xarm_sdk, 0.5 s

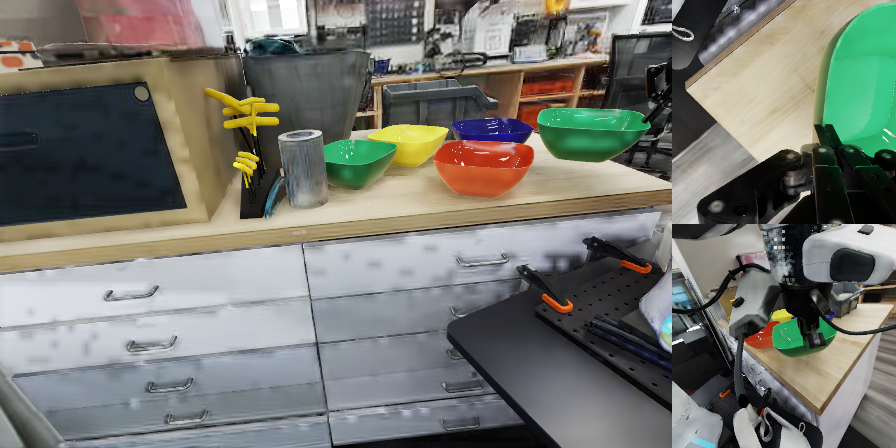R 266 -276 136, 32 19 -93, 77 51 37, 2. Camera -102 584 311, 82 -33 -47, -41 -91 -8
arm.set_servo_cartesian([265.5, -275.9, 135.9, 158.0, 0.9, 122.9])
arm.set_gripper_position(24)

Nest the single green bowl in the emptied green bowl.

arm.set_servo_cartesian([265.2, -266.3, 159.7, 159.0, -0.1, 122.0])
arm.set_gripper_position(4)
